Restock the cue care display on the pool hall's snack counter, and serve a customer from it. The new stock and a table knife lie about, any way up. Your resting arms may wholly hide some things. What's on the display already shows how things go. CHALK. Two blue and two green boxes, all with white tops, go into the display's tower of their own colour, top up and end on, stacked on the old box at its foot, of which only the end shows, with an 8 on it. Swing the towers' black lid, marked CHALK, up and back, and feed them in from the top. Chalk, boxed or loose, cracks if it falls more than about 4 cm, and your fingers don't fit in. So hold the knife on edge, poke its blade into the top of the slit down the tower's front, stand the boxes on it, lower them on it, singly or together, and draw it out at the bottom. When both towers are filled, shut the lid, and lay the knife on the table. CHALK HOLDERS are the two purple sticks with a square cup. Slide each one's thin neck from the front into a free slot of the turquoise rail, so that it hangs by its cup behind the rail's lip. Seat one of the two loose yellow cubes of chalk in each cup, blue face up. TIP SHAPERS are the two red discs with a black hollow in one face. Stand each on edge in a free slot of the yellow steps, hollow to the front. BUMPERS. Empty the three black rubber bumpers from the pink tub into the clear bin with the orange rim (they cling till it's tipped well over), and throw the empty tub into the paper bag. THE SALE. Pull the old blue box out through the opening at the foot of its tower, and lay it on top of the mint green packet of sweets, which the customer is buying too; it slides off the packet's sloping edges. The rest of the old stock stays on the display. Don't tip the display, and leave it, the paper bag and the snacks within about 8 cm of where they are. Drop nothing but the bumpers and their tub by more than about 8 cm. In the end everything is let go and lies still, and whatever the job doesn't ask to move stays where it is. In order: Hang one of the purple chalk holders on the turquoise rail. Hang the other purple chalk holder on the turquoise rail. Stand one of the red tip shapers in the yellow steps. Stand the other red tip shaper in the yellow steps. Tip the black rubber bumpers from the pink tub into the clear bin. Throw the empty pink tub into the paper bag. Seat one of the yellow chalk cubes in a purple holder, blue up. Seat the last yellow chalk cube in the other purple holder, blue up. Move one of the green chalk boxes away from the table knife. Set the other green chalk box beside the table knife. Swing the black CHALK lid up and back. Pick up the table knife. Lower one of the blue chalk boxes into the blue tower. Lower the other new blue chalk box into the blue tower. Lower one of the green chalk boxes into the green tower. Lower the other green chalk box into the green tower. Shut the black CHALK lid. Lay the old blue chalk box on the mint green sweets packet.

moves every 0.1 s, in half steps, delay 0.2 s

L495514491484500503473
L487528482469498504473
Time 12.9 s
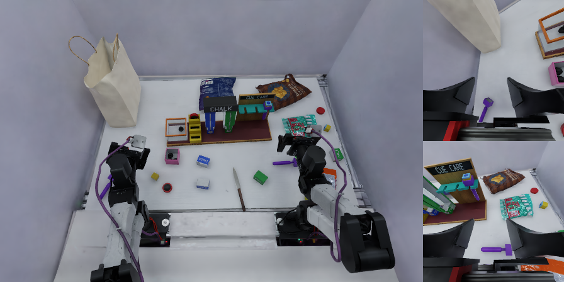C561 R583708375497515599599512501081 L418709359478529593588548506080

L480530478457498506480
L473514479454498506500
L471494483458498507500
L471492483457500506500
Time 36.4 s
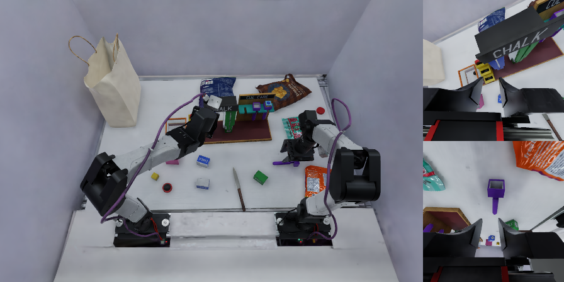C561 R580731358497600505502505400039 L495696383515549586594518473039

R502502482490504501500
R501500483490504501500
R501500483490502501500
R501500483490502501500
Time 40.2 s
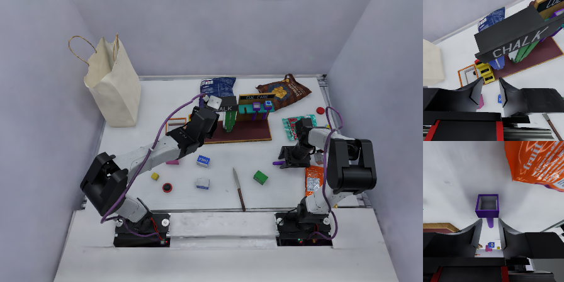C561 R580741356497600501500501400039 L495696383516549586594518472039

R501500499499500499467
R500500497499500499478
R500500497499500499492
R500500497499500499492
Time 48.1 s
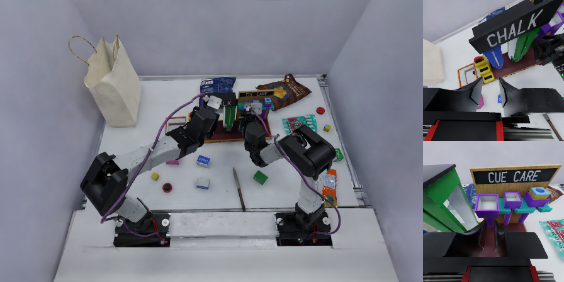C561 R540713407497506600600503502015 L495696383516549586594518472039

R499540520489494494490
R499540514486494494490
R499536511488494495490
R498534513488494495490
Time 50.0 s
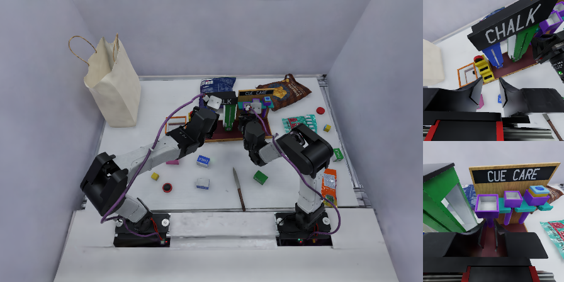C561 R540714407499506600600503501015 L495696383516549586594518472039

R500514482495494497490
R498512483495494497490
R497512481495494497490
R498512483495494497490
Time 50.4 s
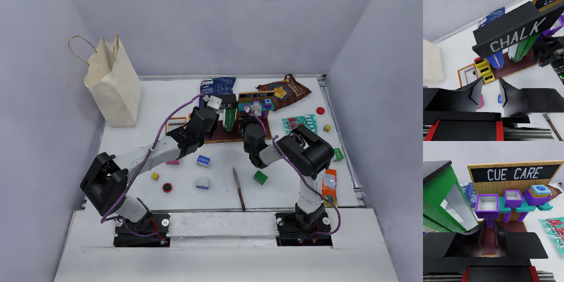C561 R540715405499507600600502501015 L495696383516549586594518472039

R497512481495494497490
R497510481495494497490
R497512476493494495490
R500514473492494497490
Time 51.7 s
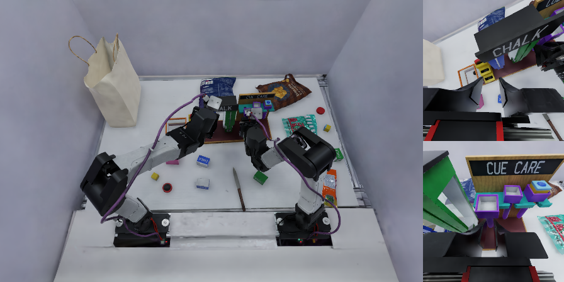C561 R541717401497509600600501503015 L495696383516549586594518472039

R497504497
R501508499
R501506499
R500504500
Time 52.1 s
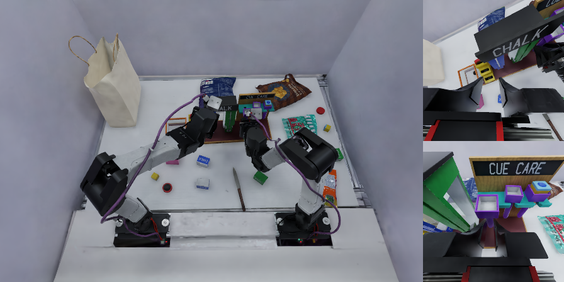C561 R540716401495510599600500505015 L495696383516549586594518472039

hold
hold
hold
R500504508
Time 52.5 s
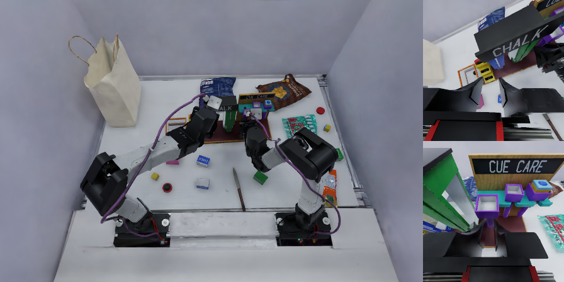C561 R540717401495511599600500505015 L495696383516549586594518472039

R499504514497500500490
R499506520
R499506523
R497502524496498504490
R495504521494498505490
R502504514
R509496510500504503490
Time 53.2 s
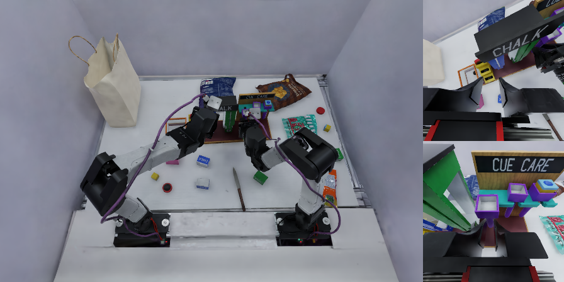C561 R539718401493513599600500508015 L495696383516549586594518472039

R511496509
R511496509
R509496510
R508496509
R508496509
R508496509
R508496509
R507496507
R502496506
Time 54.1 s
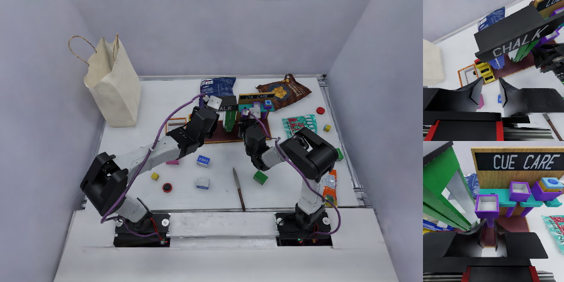C561 R539718401493514599600501507015 L495696383516549586594518472039

R498496504
R497496503
R497496503
R499496501
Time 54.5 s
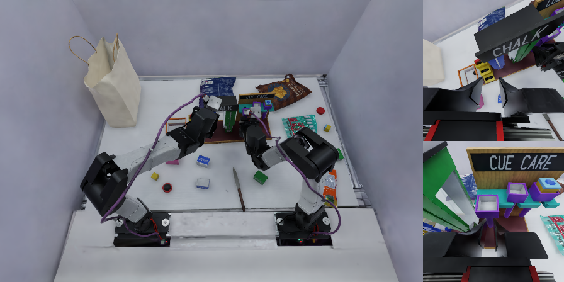C561 R540718402494514599600501506015 L495696383516549586594518472039

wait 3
R502506506499502499490
R505516512496502496490
R503516519
R503520521495500494490
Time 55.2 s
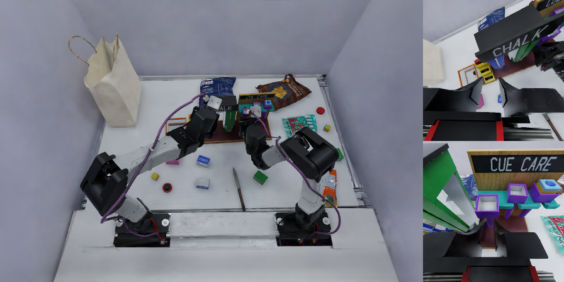C561 R539717403494513599600501506015 L495696383516549586594518472039

R502522520495500494490
R499522520495498494490
R499520517495496494490
R498520518496496493490
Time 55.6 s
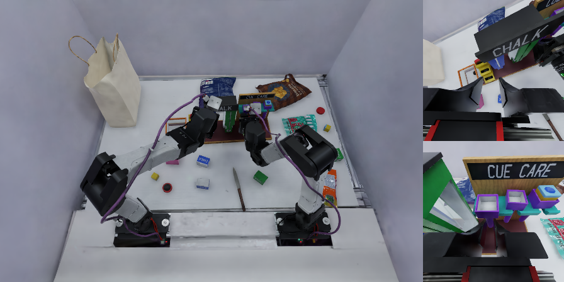C561 R540717406496513599600501504015 L495696383516549586594518472039

R499520514496496493490
R496516514497498497490
R498512513499498499490
R498512510
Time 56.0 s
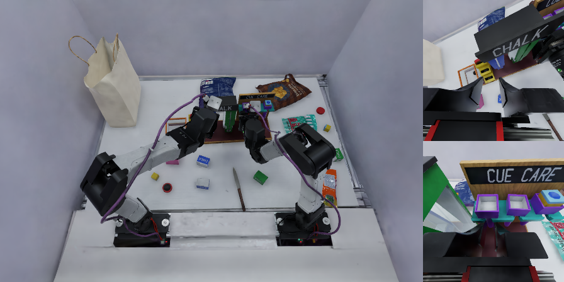C561 R540717409496513599600502504015 L495696383516549586594518472039

R498512507
R498512504
R498512504
R498512504
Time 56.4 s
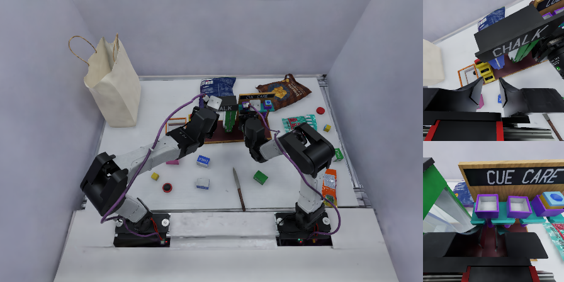C561 R540717410496513599600502504015 L495696383516549586594518472039

R498510504
R500510503
R500506500
hold
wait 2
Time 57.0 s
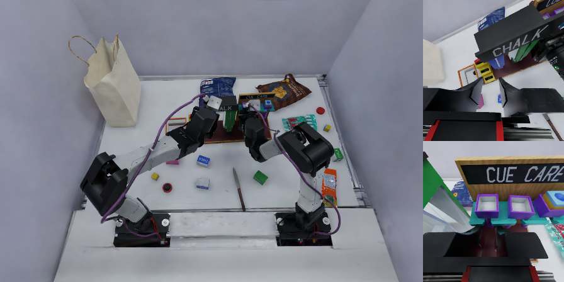C561 R540718410495514599600501505015 L495696383516549586594518472039

hold
R499500499500500500522
R500500500500500500522
R500500500500500500520
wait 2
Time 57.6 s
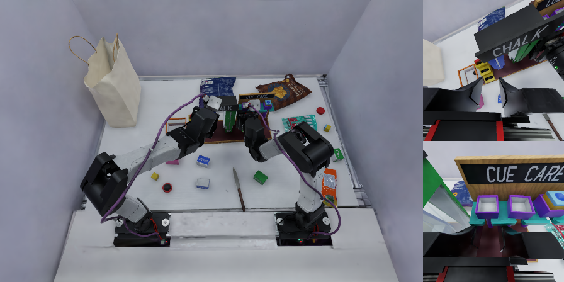C561 R540718410495514599600501505036 L495696383516549586594518472039

hold
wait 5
R501498489 L484518479486498499523
R501494477 L468536458470494497523
R501494475 L467536457469494495517
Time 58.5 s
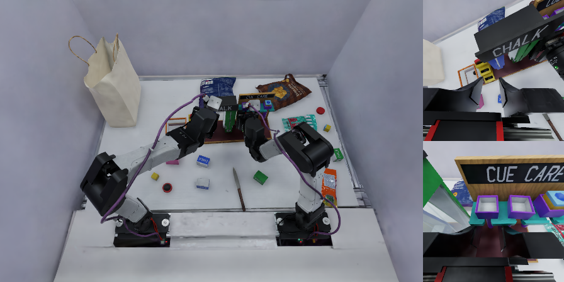C561 R540718410495514599600501505036 L494696383515549586594519472045

R504490462 L453536448462490491500
R503478455 L447530440460486488500
R499466448 L439530431457480485500
R496460447 L435530427453476483500
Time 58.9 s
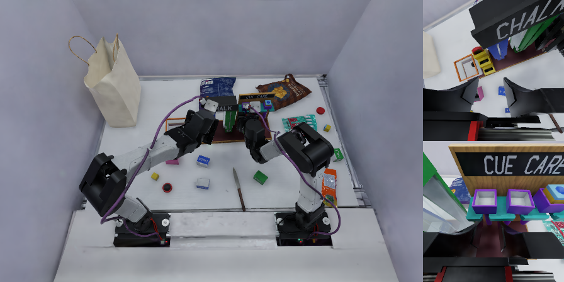C561 R541720408495516599600500505036 L489703377513563577595514473061

R498468456 L437532423451474484500
R503480465 L438534421451472484500
R506490473 L442534423451470484500
R507496478 L448530423454468485500
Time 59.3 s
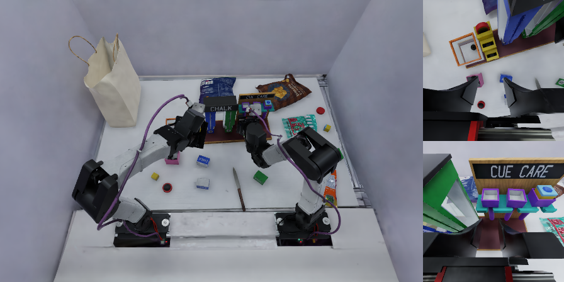C561 R540715403493513599600501506036 L481706370509575566598505481061

R504498480 L449530425454466485500
R504496480 L451528423455464486500
R504496483 L452528425455462486500
R502496485 L455526425455462486500
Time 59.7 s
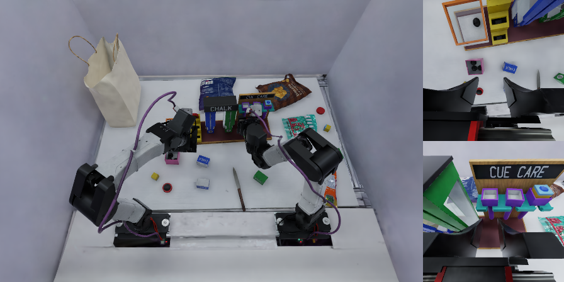C561 R540715402494513599600500506036 L473711361505588548600496497061

R503500492 L458524425458460486500
R503506495 L459524427458460486500
R503510497 L463522428461458486500
R501506499 L464522430461458486500
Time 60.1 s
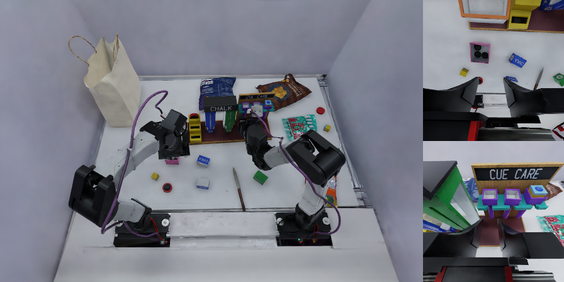C561 R540713400495513599600501505036 L466714354502594534599493514061

L469522432462456488500
L471522432462456488500
L474522435465454488500
L475522436465454488500
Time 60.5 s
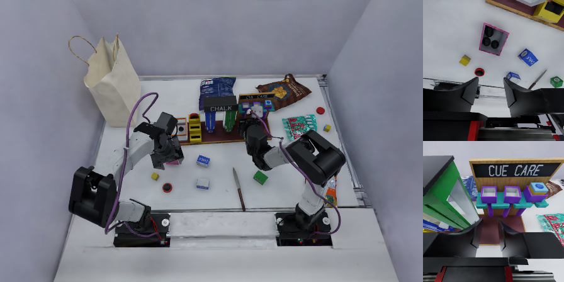C561 R541714400495514599600501505036 L460719346501599516593493537061

L475524439468454488500
L478524442470454487500
L487516455478466490500
L492514461481472490500
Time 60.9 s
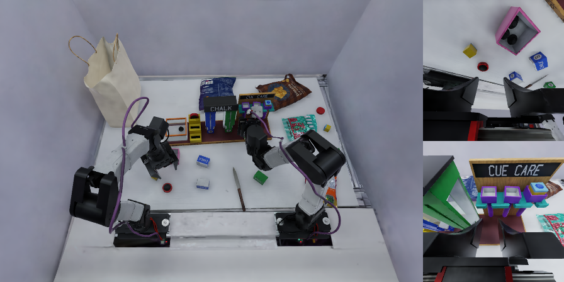C561 R541714400495514599600501505036 L455723340503600503582496556061

L495514467485476492500
L493516468485476492500
L495518470486480494500
L498514477490484495500
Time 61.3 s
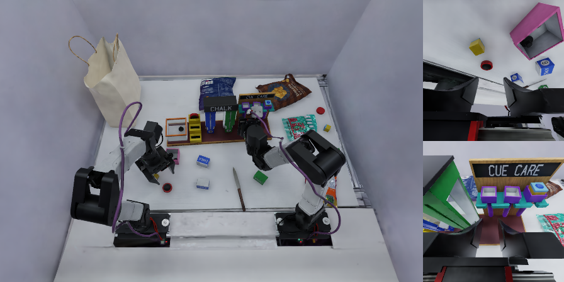C561 R541714400495514599600501505036 L453726336505600496575499566061

L500514479490488495500
L500512479490488495500
L500514479489488497500
L500512479489490497500
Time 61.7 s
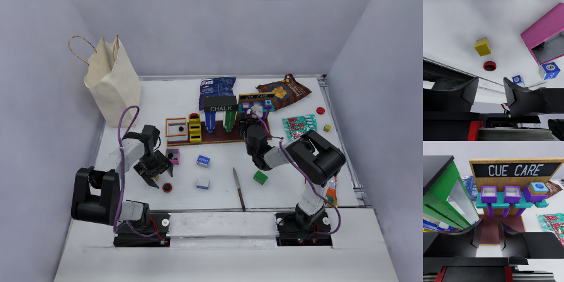C561 R541714400495514599600501505036 L453728334506600494572500569061

L501510480490492498500
L501506483492492497500
L502504485492494497500
L502502485492494497500
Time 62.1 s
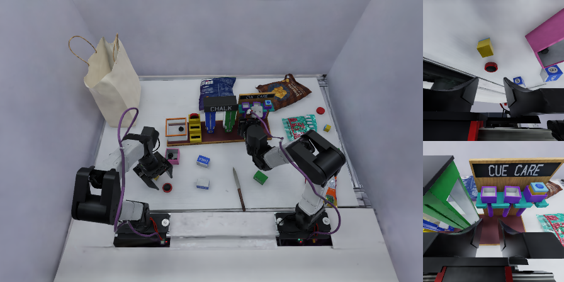C561 R541714400495514599600501505036 L452730333507599493571500570061

L504502486493494498500
L502502485493494498500
L502502485493494498500
L502502487493496498500
L500500492
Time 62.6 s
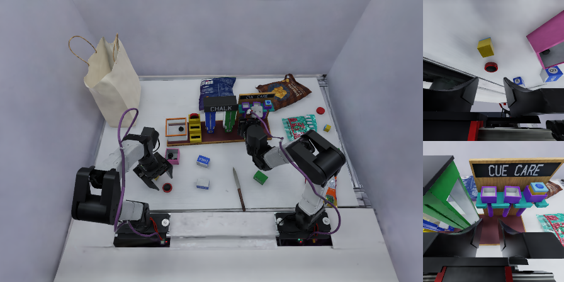C561 R541714400495514599600501505036 L452730333508599492570501572061

L500500494
L499498496
hold
hold
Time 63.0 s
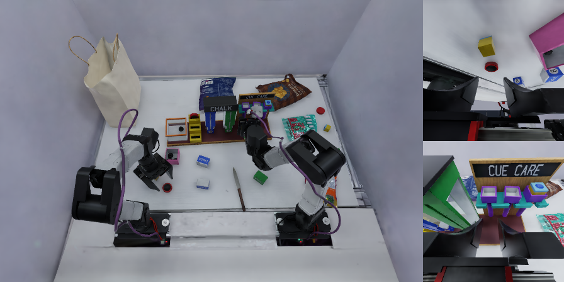C561 R541714400495514599600501505036 L453730332509599491569501573061

hold
hold
hold
hold
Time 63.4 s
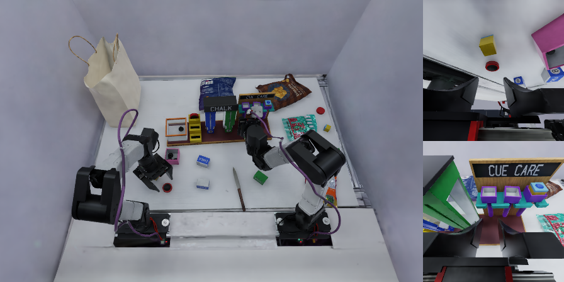C561 R541714400495514599600501505036 L453730332508599490569502573061

hold
L505516506504502499500
L511530509507502499500
L512540511507502499500
L513534512508502500500
L512528513510502499500
L511524512509502498500
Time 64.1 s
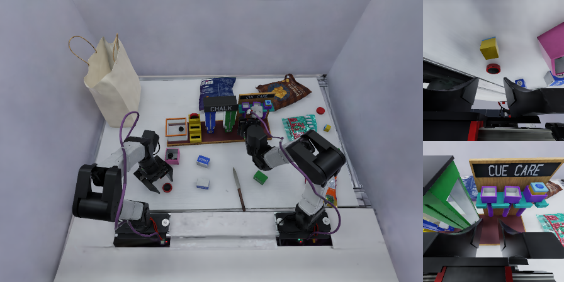C561 R541714400495514599600501505036 L453734331508599488568503573061

L507526507506502500500
L507524505
L505522503
L506520500503502500500
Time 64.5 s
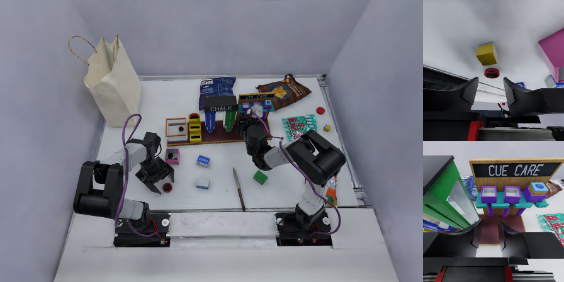C561 R541714400495514599600501505036 L453737331508599489568502573061

L506522498
L506516500
L506512500
L505506506
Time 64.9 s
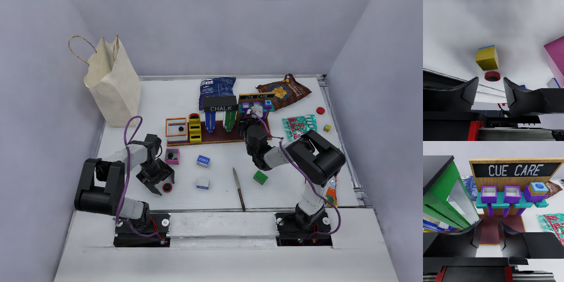C561 R541714400495514599600501505036 L453740330508599488568503573061

L507506505
L505506503
L505504503
L504504502
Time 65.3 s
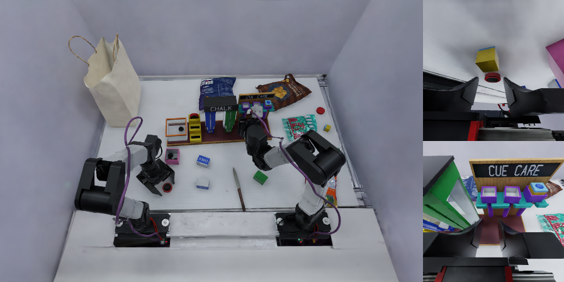C561 R541714400495514599600501505036 L453740330508599489568502573061

L503502503
hold
hold
hold
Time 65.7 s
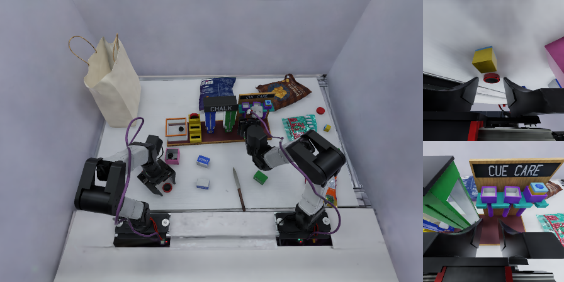C561 R541714400495514599600501505036 L454740331508599490569502572061

L499500499499500501465
L499500499499500501465
L499500499499500501474
L499500499499500501488
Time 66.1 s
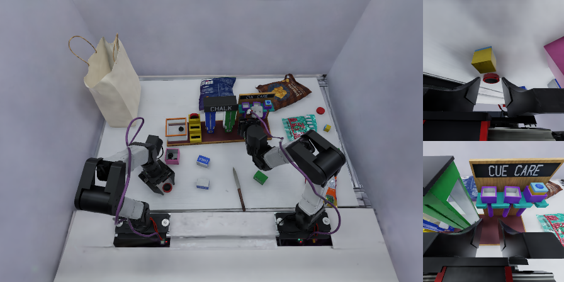C561 R541714400495514599600501505036 L454741331508599490569501572039

L499500499499500501488
L499500499499500501488
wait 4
L497488497497500500490
L495478491496500501490
L499454514507504502490
L503430546520508501490
L513414584537516502490
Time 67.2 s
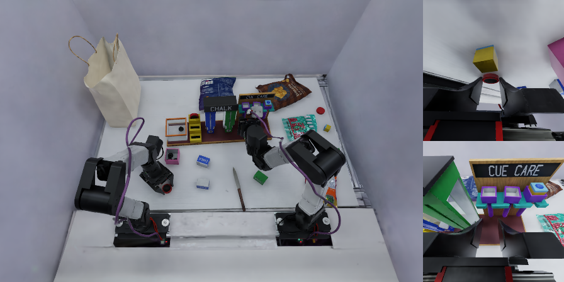C561 R541714400495514599600501505036 L454740329508599487569504572039

L517412603547520504490
L517420600549524507490
L515426599552524507490
L514426600555524507490
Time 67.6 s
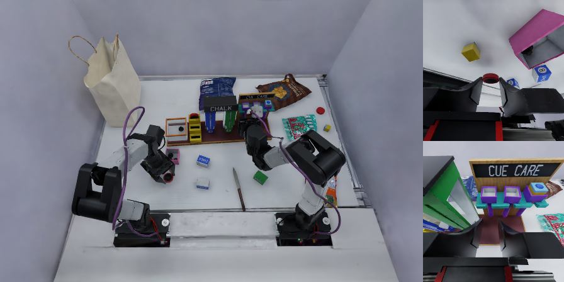C561 R541714400495514599600501505036 L457729342507600504574492567039

L519424609560524508490
L522424615566524508490
L524424618569524508490
L524424618570522510490
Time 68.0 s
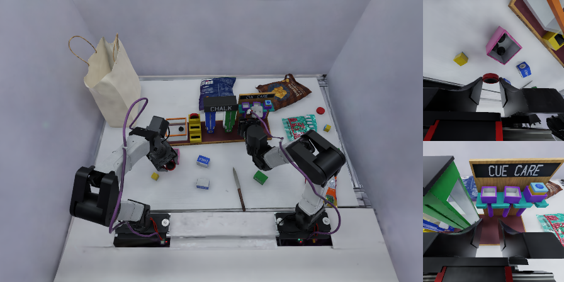C561 R541714400495514599600501505036 L460722352505597523581483557039

L527422621573522510490
L530420618576520510490
L531418617579520510490
L532418611579516510490
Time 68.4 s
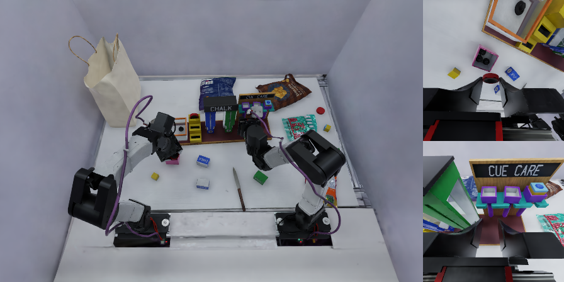C561 R541714400495514599600501505036 L464718362504590544587476543039

L528426601577514512490
L527434591576512513490
L526434587577510514490
L529430584577508514490
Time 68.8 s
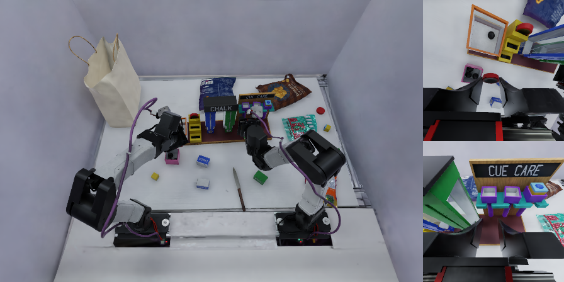C561 R541714400495514599600501505036 L469714373505575566592471527039

L528428582580504515490
L527428578577500514490
L524432572574496514490
L521424572574492511490
